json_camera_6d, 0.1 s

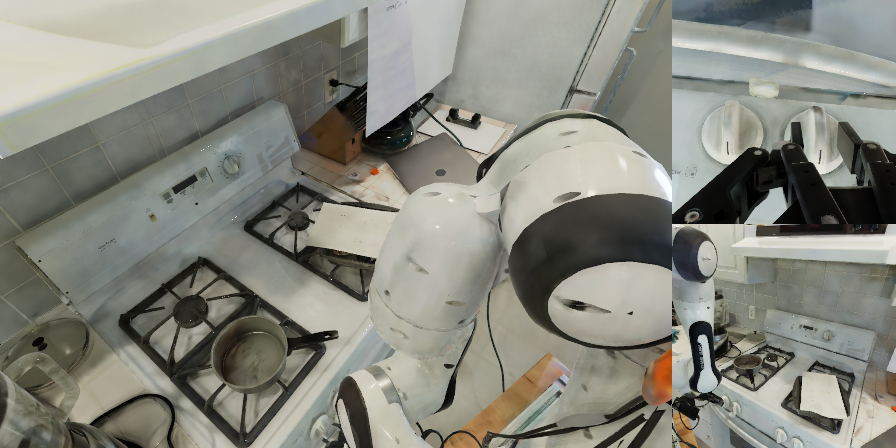R -5 435 749, -34 35 87, -58 65 -49, 28. Camera 786, -1 -71 -71
{"arm": {"position": [-0.005, 0.435, 0.749], "rotation": [0.738, 0.674, 0.015, -0.583, 0.649, -0.488], "gripper": 0.028}}

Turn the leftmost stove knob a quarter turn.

{"arm": {"position": [-0.016, 0.445, 0.763], "rotation": [0.744, 0.668, 0.007, -0.577, 0.648, -0.497], "gripper": 0.028}}
